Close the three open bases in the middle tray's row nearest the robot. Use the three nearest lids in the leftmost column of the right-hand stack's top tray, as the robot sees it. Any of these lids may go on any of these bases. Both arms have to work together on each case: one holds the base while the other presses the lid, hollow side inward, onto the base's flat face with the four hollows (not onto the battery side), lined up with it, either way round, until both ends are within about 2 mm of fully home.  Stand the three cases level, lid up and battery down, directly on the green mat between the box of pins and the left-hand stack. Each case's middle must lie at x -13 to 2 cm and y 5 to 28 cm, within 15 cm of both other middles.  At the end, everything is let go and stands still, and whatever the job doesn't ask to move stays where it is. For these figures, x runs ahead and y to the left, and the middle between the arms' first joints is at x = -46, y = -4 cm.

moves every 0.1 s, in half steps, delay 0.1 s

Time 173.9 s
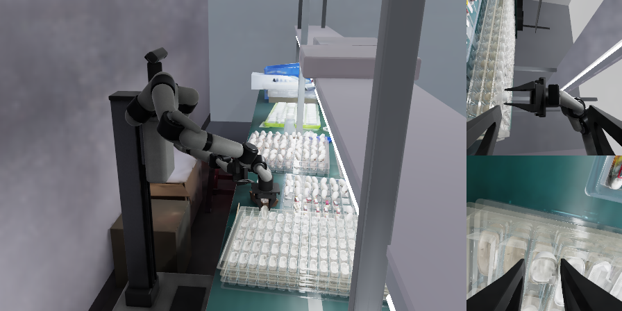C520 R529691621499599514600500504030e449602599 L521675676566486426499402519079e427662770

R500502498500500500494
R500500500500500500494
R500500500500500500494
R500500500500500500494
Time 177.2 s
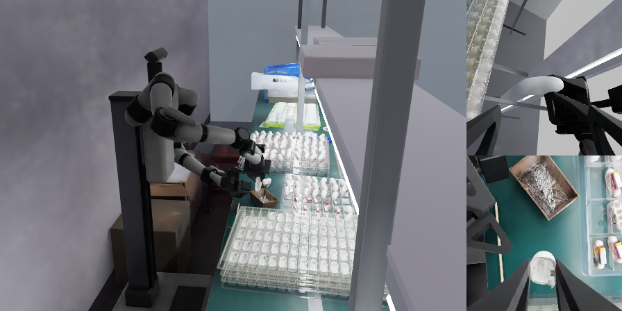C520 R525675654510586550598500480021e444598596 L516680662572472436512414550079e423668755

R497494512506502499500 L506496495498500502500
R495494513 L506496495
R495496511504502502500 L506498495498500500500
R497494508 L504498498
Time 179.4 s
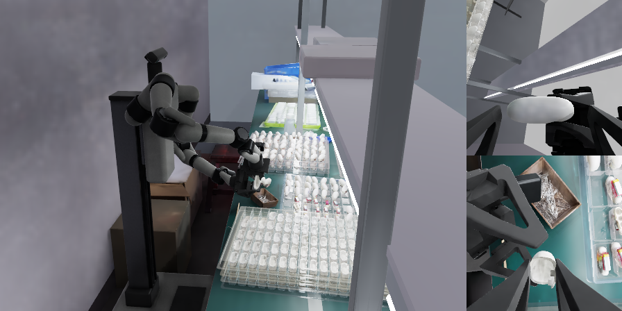C520 R524674656511585552598501479021e444598596 L524676655564467431518419556079e434668750

L504504496
L505504493
L507502491
L507502493
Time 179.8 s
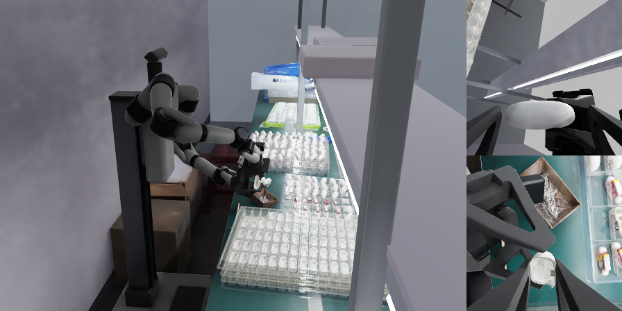C520 R524674656511585552598501479021e444598596 L525675655564467431518419556079e435668749

L504506496
L500508498
L500508500
L498508500
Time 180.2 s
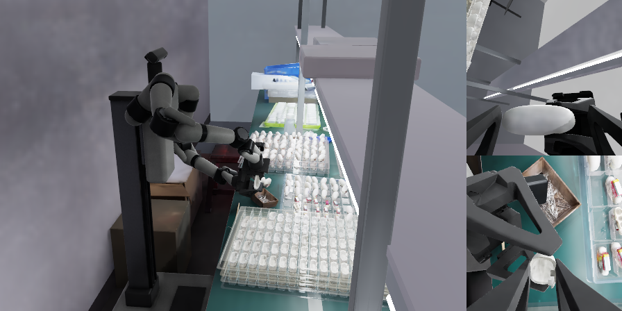C520 R524674656511585552598501479021e444598596 L526675654564467431518419556079e436668748

L500508500
L498506498
L498506498
hold
hold
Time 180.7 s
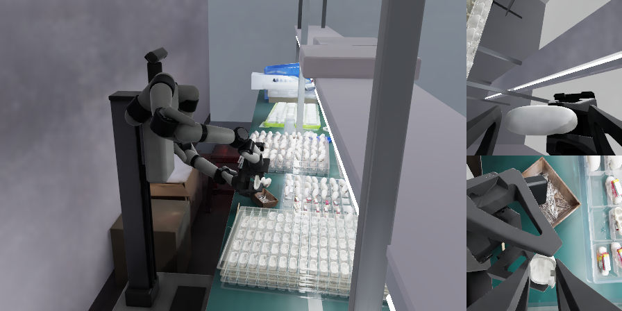C520 R524674656511585552598501479021e444598596 L526675654564467431518419555079e436668748

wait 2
L500504502
L500508502
L500504500
L502500500
L502496502498500500495
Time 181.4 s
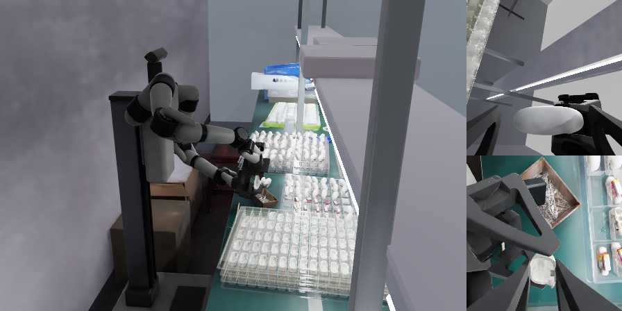C520 R524674656511585552598501479021e444598596 L525677654564469430519418554079e436668748

L502496502498500500495
L500494500500500498491
L500492500500500498491
L502496502498500498491
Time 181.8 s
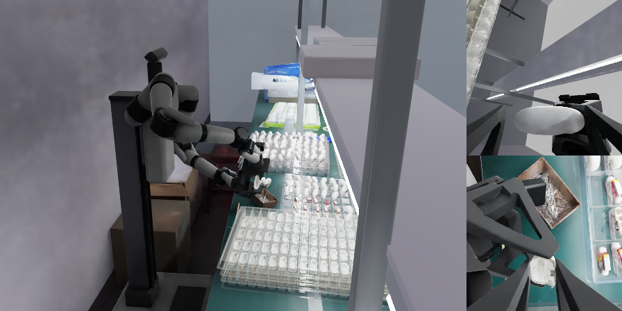C520 R524674656511585552598501479021e444598596 L525677654565469430519418554069e436668748

L502496502498500498491
L500498498500502500491
L500500498500500500491
L500500500500500500491
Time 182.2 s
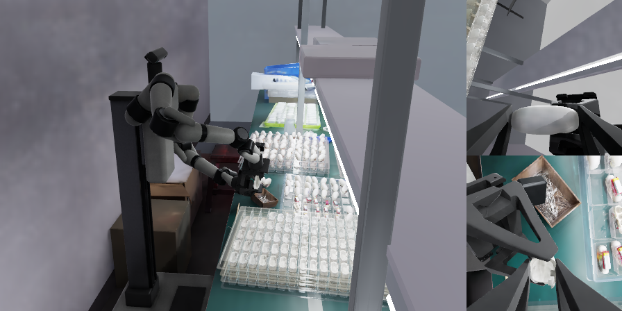C520 R524674656511585552598501478021e443598596 L525677654564468430519418555058e436668748

L500500502500500500495
L500500500500500500495
L500500500500500500495
L500500500500500500506
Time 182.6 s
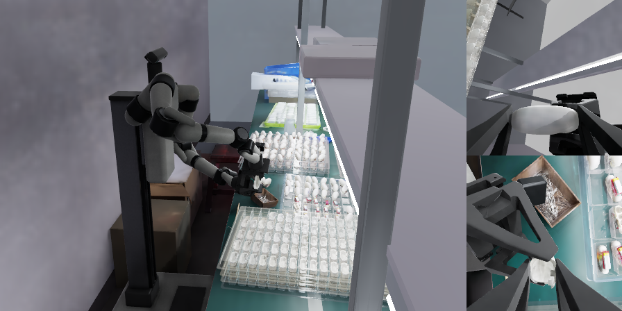C520 R524674656511585552598501478021e443598596 L525677654564468430519418555058e436668748

hold
hold
R500502500500500500525
R500502500500500500525
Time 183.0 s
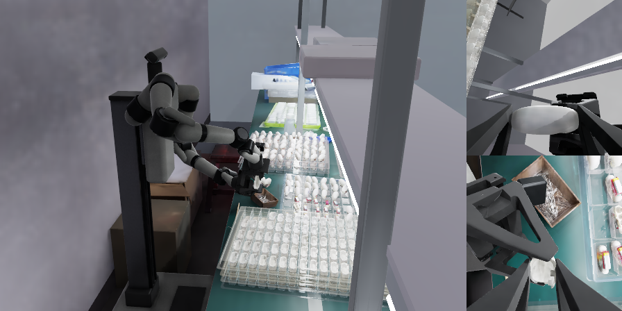C520 R524674656511585552598501478031e443598596 L525677654564468430519418555058e436668748

R500500500500500498515
hold
hold
hold
